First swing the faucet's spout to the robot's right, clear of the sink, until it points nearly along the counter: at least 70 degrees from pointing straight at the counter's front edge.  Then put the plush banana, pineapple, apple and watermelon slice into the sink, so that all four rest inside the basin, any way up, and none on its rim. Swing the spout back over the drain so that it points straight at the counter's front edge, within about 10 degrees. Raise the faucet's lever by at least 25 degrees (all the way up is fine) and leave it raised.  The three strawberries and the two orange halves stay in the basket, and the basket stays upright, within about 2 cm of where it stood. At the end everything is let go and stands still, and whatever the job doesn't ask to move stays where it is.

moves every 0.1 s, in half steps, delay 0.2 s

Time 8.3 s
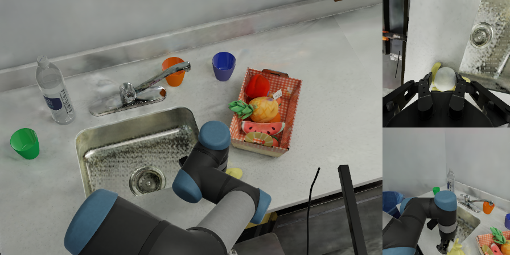C559 R511831401500600500450500587049

R499500498500500500460
R500500500500500500460
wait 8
R500480500
R500460500
R500422500500512500490
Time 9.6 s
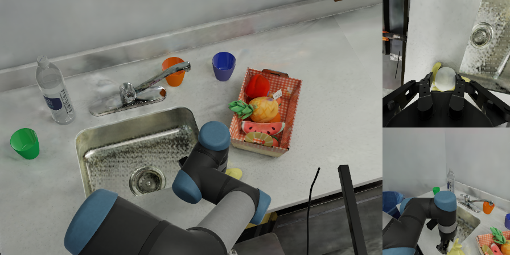C559 R510831401500600500450500587048

R500400500500522500490
R460408518500552500490
R422434536500572500490
R379468553500586500490
R367484556502584499490
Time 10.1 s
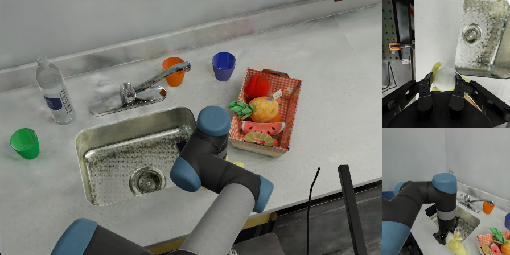C559 R507814402500600500469500595048

R357500558500582500490
R358504560500582500490
R360510559500582500490
R360516559500582500490
R362524558500584500490
